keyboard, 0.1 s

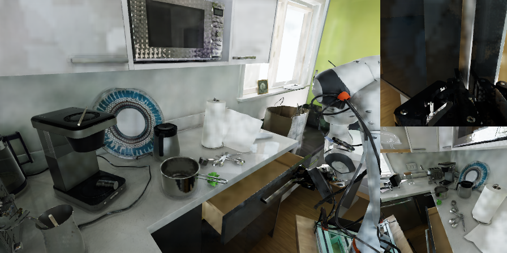R 554 622 815, -47 65 59, -40 -76 52, 16. Camera 547, 0 36 93, 100 0 0

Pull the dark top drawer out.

> d4 s4 x16
